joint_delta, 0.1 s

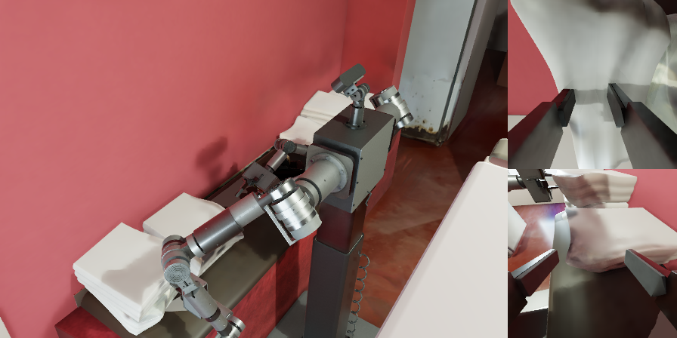R joints 137 -81 -138 -86 66 59 -28, 415 81 220, 21 82 -54, 97 -23 3, 73. L joints -136 -46 65 85 -125 112 -75, 372 563 181, 100 -2 2, 2 -1 -100, 30. Camera -504 1268 1400, 49 -67 -56, -81 -59 0

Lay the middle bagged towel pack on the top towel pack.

R530560516439497595538501 L507495498494493496504470
